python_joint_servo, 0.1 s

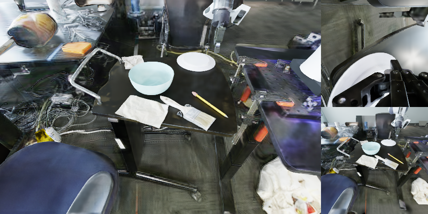R joints -15 47 -40 -123 55 108 -94, 272 -271 63, 2 63 -78, 7 77 63, 0. Camera 439 463 386, 10 -71 -70, -99 -13 -1
arm.servo_j([-0.261, 0.824, -0.696, -2.144, 0.967, 1.888, -1.647])
arm.gripper.move(0.000)

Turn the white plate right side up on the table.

arm.servo_j([-0.279, 0.823, -0.688, -2.137, 0.978, 1.868, -1.661])
